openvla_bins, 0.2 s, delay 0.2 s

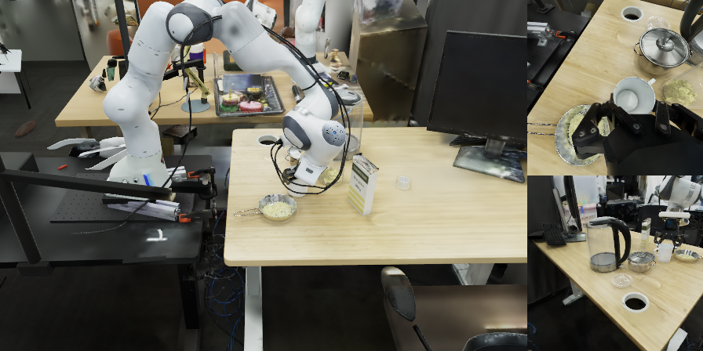R 113 12 1467, -21 36 91, 93 -22 30, 72. Camera 899, 0 -82 -57

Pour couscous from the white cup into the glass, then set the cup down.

128 128 128 128 128 128 93
